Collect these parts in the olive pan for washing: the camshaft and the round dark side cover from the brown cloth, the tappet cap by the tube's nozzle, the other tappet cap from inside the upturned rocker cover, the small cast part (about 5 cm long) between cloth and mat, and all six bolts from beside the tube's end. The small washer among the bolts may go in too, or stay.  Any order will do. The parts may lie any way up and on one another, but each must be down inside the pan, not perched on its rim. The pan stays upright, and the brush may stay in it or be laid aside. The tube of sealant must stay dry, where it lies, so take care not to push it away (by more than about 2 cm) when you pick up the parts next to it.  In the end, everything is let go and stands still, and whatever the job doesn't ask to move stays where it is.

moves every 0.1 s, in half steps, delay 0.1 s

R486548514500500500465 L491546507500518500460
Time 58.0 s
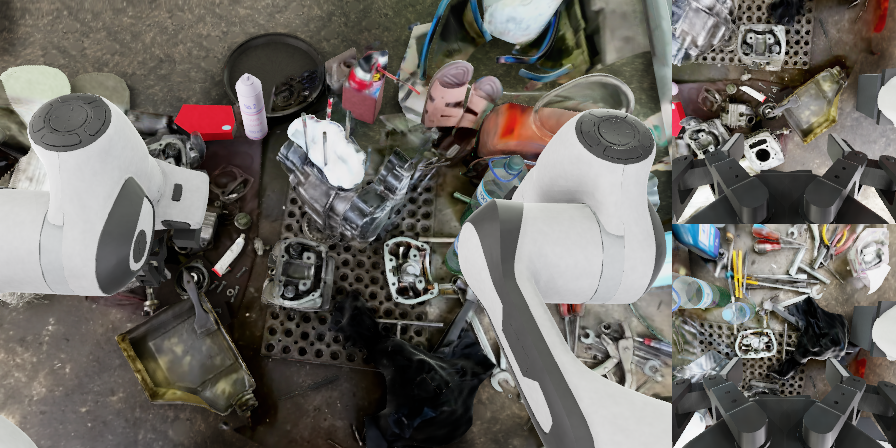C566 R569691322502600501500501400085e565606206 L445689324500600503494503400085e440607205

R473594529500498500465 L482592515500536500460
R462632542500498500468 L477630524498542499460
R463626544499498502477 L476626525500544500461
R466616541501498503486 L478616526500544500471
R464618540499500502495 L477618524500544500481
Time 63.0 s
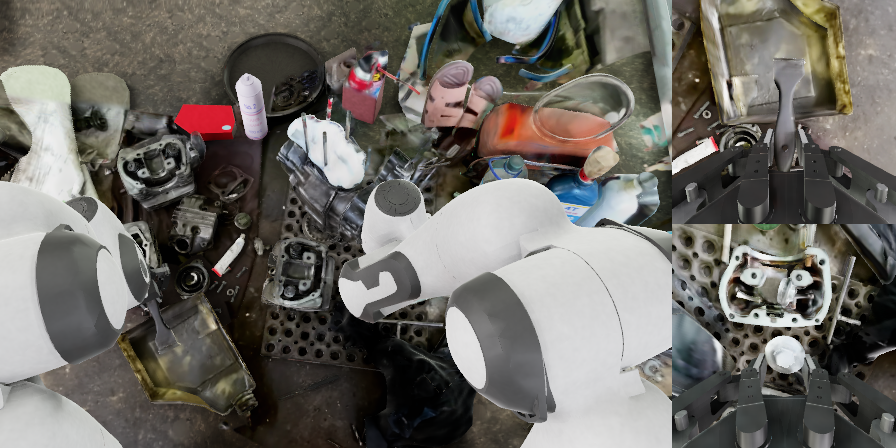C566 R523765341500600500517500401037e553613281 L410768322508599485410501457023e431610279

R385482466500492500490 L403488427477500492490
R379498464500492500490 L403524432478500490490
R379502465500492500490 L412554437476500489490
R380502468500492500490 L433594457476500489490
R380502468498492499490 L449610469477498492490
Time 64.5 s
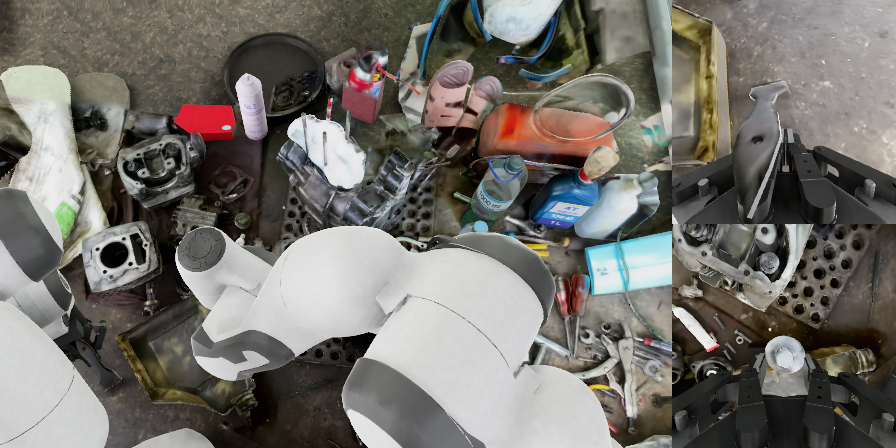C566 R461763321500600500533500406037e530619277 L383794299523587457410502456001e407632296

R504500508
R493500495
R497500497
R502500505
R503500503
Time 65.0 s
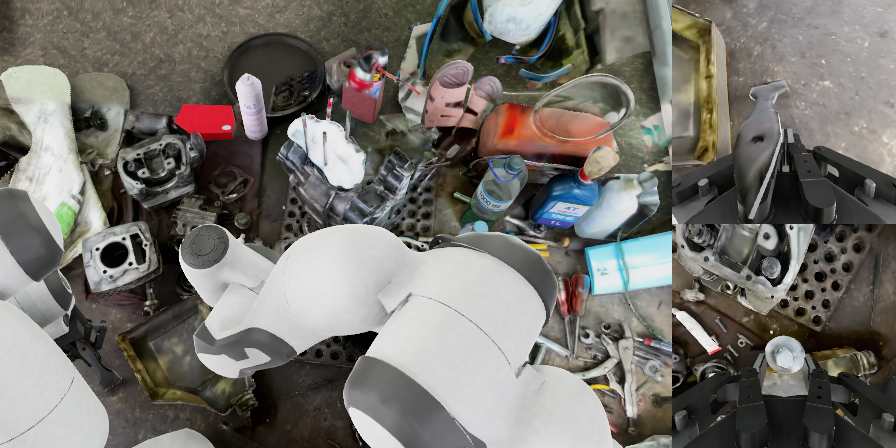C566 R461763321500600500533500406037e530619277 L383794299523587457410501456001e407633296

hold
hold
hold
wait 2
R465506492500498500490 L486500514506500502499
R432512482500494500490 L475500527510500501499
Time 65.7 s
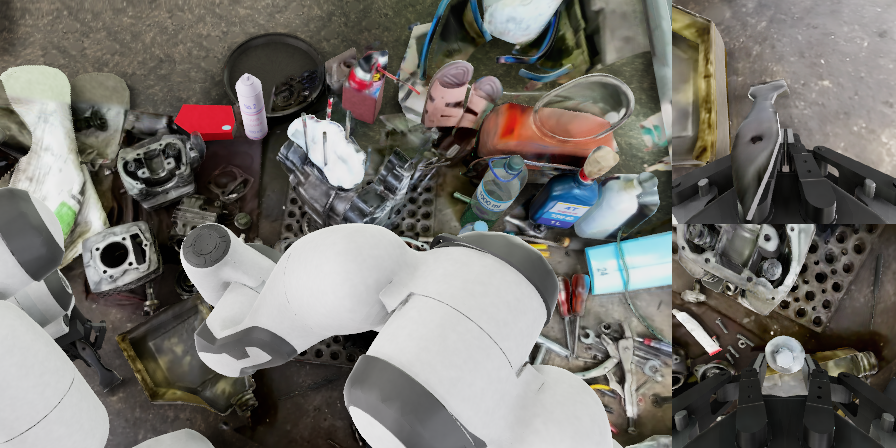C566 R460763321499600500534500406037e528620277 L382794300522588458410501456001e407633296

R397522472501494498490 L466498537511500500499
R397526474501494498490 L466498537511500500499
R414548484501494498490 L467500539511502500499e464502477
R432572489501494498490 L469500540513502500499e461502473
R468600499 L470500532510500501499
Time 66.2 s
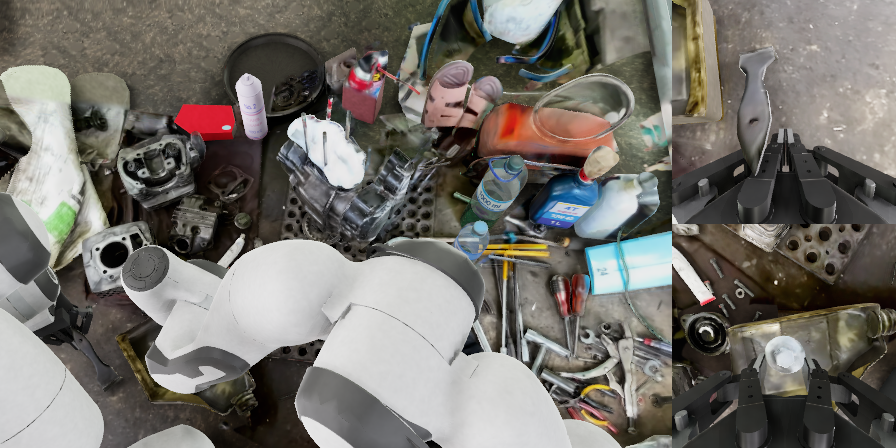C566 R437772314500600499540499408037e517631279 L373794310520592466410504457001e403633294

R492608506 L472500526510500501499
R507586509 L493502519
R504564508 L501502509e482500485
R497534503 Le477498481
R497524501
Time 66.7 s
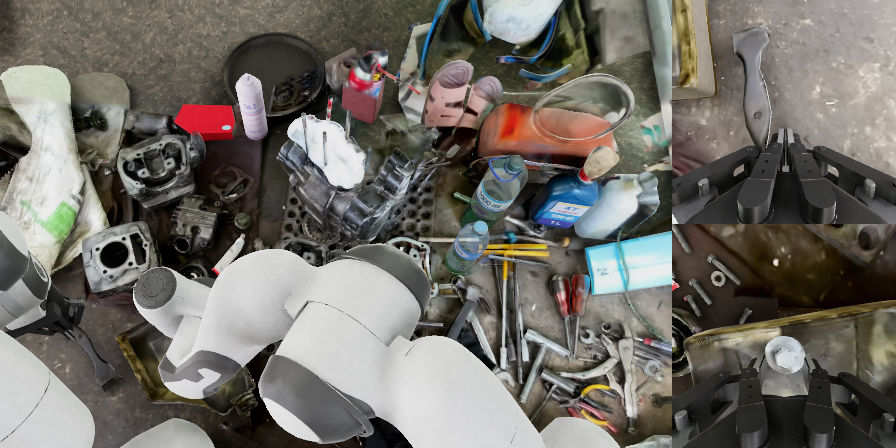C566 R436792314500600500540500408037e508645283 L369794313519594470409505458001e399634291

R499512504
R499504504 L503496503
hold
L497498497
hold
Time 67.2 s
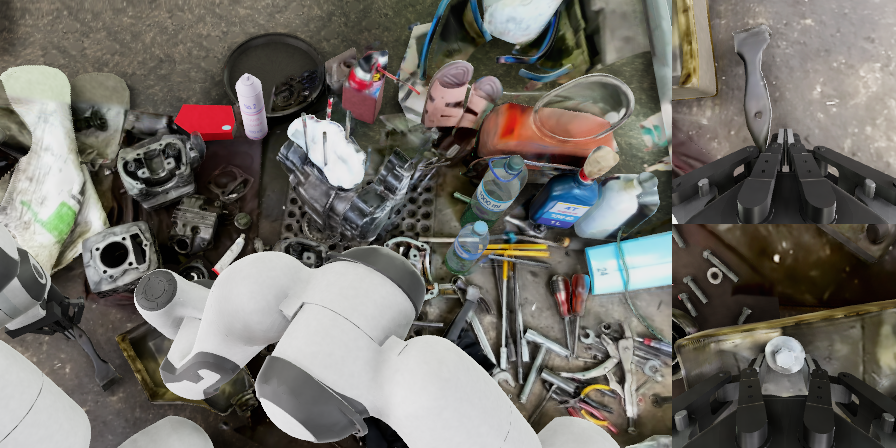C566 R436794314500600500540500408037e508647283 L369794313519594470410505457001e397634290

hold
hold
hold
hold
hold
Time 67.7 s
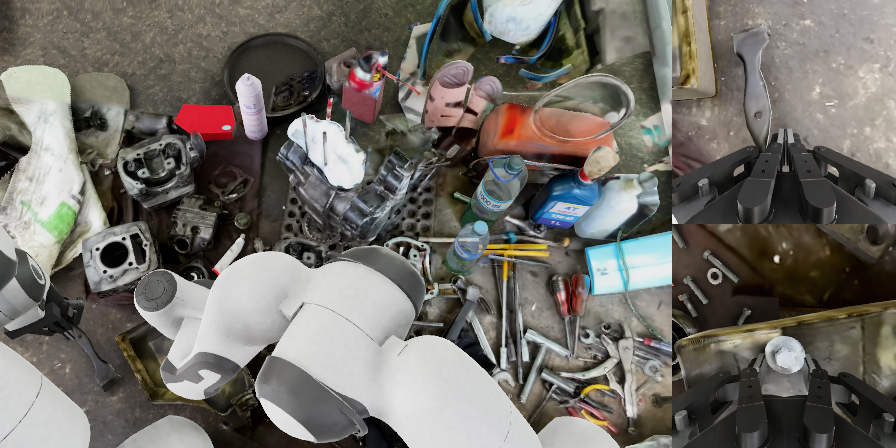C566 R436794314500600500540500408037e507647283 L369794313519594470410505458001e397633289

hold
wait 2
R500502500500500500514 L495466509500500500540
R502502501500500500511 L491434520500500500540
R500462500500500500511 L525408532512504502540
R500422500500500500506 L563414531526508505533
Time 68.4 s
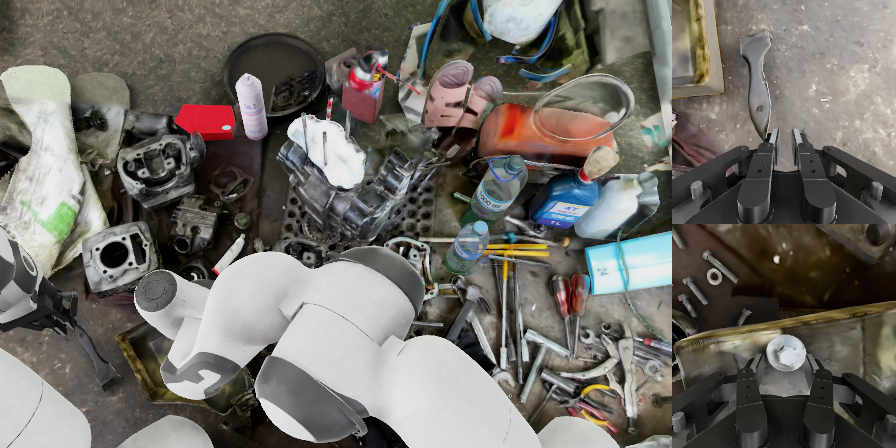C566 R435790315500600501540501408048e511641282 L371780319517595475409506460029e401626285

R538398501498504499500 L607460527533510508523e540438448
R576408501498506499500 L611492527535510508514e523464466
R614444507497508501500 L609524534534508506500
R621458505499510502500 L606534536534508506500
R625464502497510501500 L593536531530508506500
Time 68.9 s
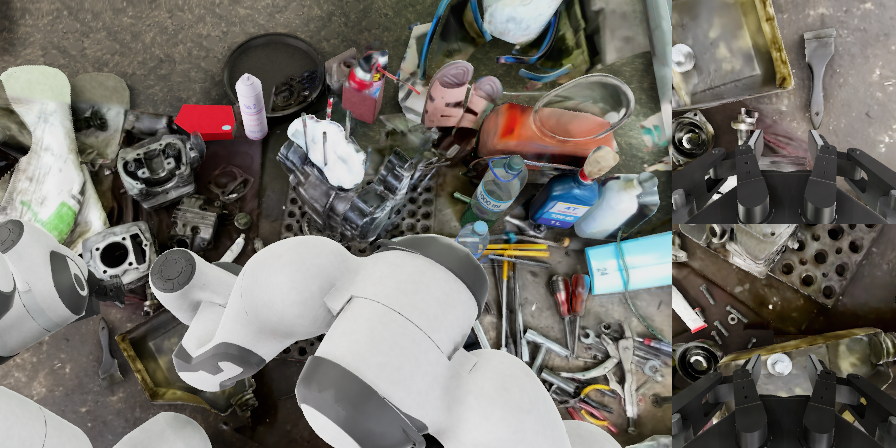C566 R455773317501600500534500406048e523626279 L396780326511599500405510470047e407618280

R624462504499510502500 L578534526525506507500
R623460507499510502500 L538518513513502505500
R623460506499508502500 L509504505
R623460506499508502500 L489496500
R623460506499510502500 L492498497
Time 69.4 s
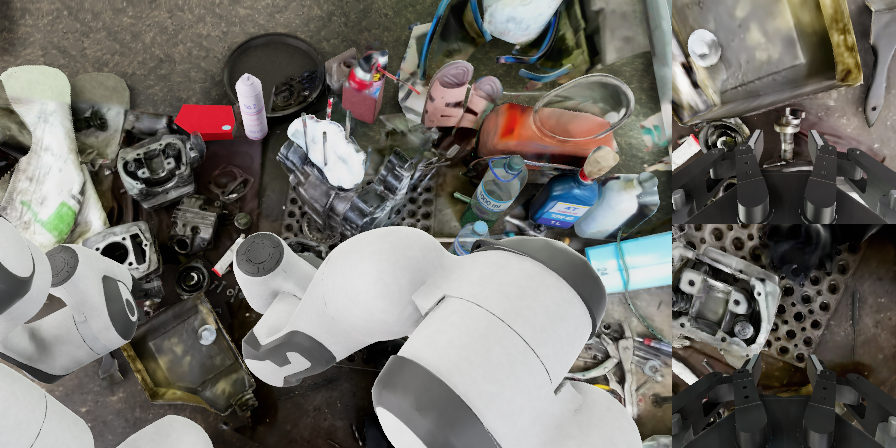C566 R486763320501600500525500403048e540612272 L406784330508599511404511473047e407623286

R623462506499510502500
R621462505499510502500
R621462507499510502500
R623462506500508500500
R611464503500508500500
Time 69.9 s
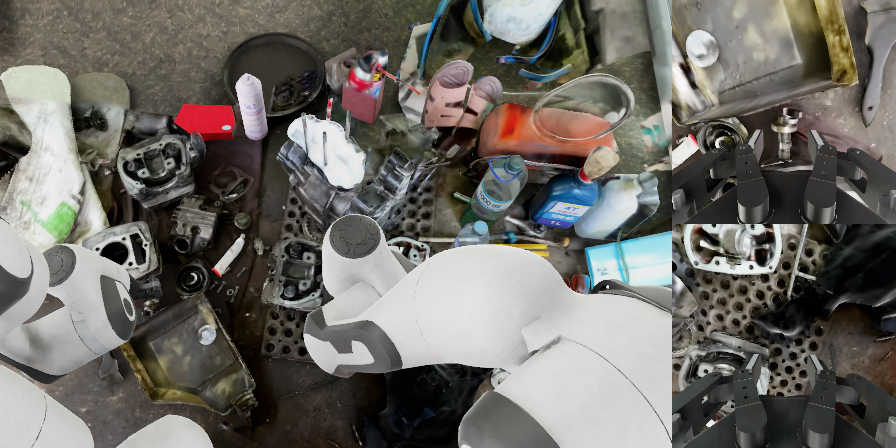C566 R521752323500600500515500401048e555603259 L406784329508599511404511474047e407623286

R601468504500508500500
R553484500
R516496497
R491504495
R496502499
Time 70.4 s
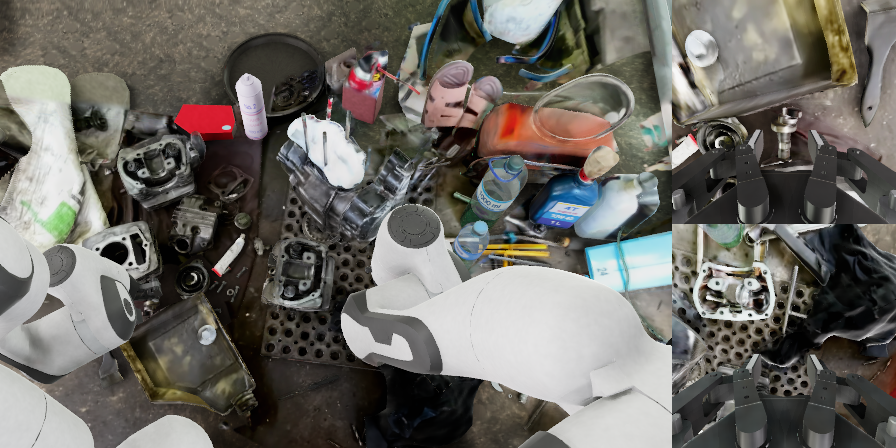C566 R531749323501600499513499401048e559601252 L406784329508599511404511474047e407623286

hold
hold
hold
hold
hold
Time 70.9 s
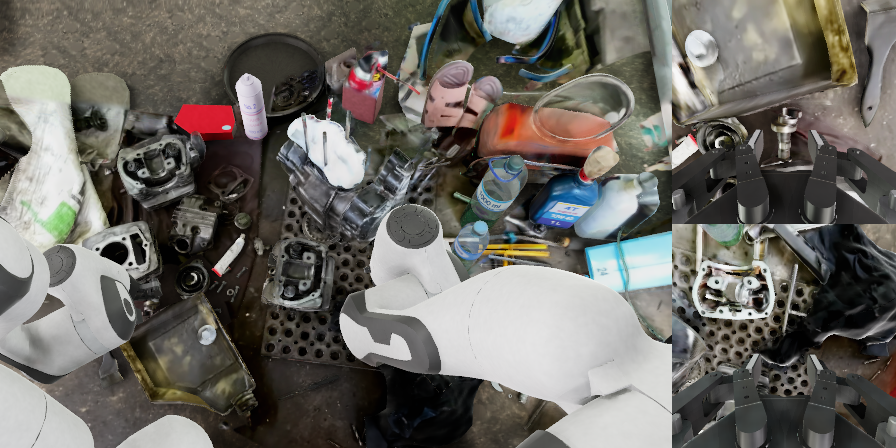C566 R531749323500600500512500401048e559601253 L406784329508599511404511474047e407624287

L505528504500502500500
L508554507500504500500
L507560509
L501540509
L496514505
L499510502
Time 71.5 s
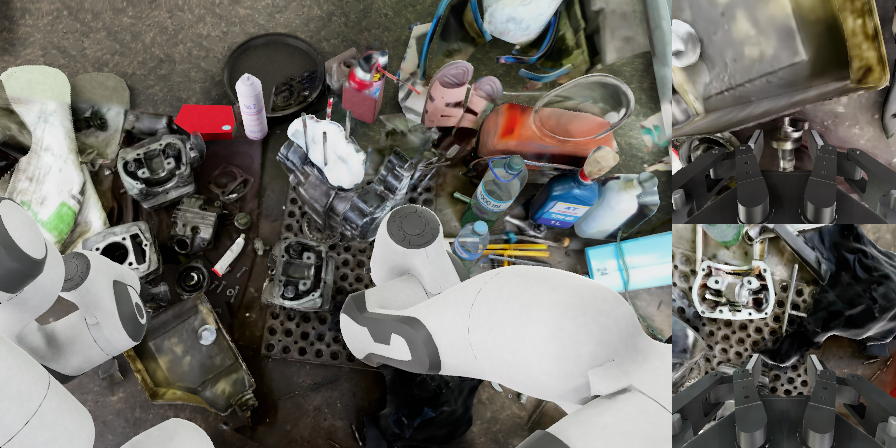C566 R531749323500600500512500401048e559601253 L407794331508599511404510475047e404632294

L502508501
hold
hold
hold
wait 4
L501498498500500500460
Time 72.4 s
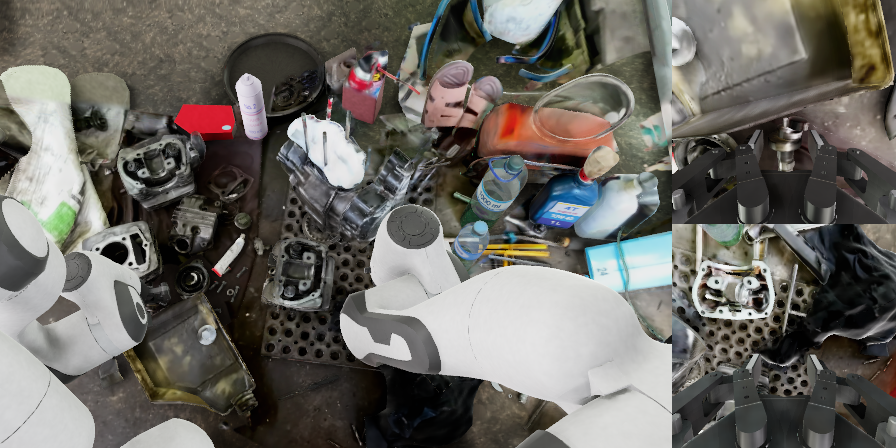C566 R531749323500600500512500401048e559601253 L407795331508599511404510475047e404633295

L501498498500500500460
L500496500500500500460
L499498502500500500467
L488490492496508499467
L474484482492516497467
